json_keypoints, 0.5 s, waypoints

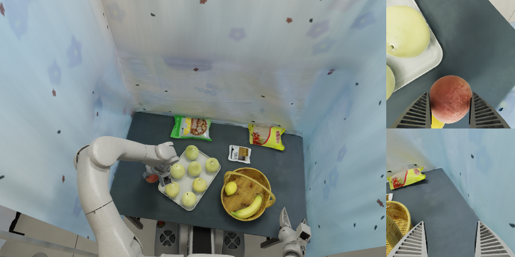R 253 -393 150, 74 -31 -60, -46 -88 -10, 85. L 439 261 81, 8 31 -95, -47 85 24, 67. Camera -4 53 1374, 48 1 -87, 4 -100 1
{"right": {"points": [164.6, -355.2, 221.8, 276.9, -346.7, 155.1, 228.9, -439.1, 144.6]}, "left": {"points": [429.4, 223.5, 195.2, 418.0, 297.8, 91.9, 459.2, 223.6, 71.0]}}

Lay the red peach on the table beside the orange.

{"right": {"points": [164.6, -355.3, 222.0, 277.3, -346.2, 155.4, 228.7, -439.8, 144.8]}, "left": {"points": [429.4, 226.5, 177.9, 417.8, 297.9, 73.9, 457.4, 230.0, 54.4]}}
